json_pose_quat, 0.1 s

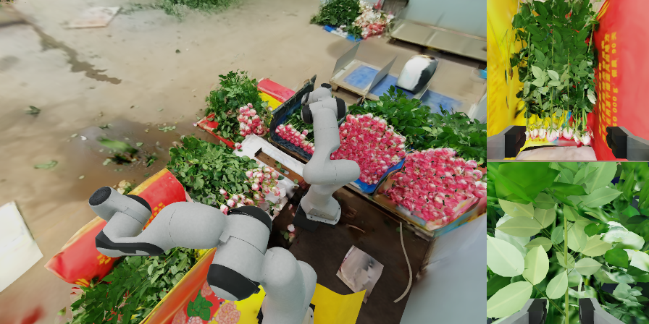R 177 -1024 137, -3 -17 -99, -98 20 0, 28. L 634 319 380, 0 0 -100, 97 -25 0, 77. Camera 96 419 1251, 28 -55 -79, -89 -45 0
{"right": {"position": [0.177, -1.024, 0.137], "rotation": [0.065, 0.628, -0.773, 0.056], "gripper": 0.028}, "left": {"position": [0.634, 0.319, 0.380], "rotation": [0.001, 0.790, 0.613, -0.001], "gripper": 0.077}}

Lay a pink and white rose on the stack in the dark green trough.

{"right": {"position": [0.174, -1.019, 0.222], "rotation": [0.060, 0.628, -0.774, 0.047], "gripper": 0.027}, "left": {"rotation": [0.001, 0.791, 0.612, -0.002], "gripper": 0.078}}
